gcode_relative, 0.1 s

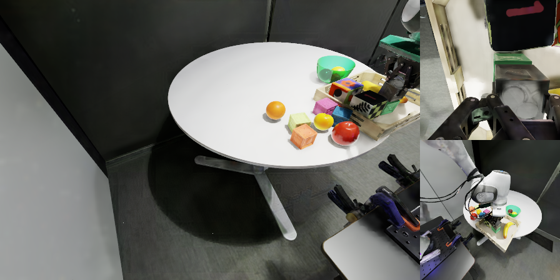R 447 -288 94, 0 0 -100, 99 -17 0, 48. Camera 151 536 529, 65 -25 -71, -43 -90 -8

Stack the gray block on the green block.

G91 G1 X0.0 Y0.0 Z0.0 A0.0 B0.0 C0.0 S8.3
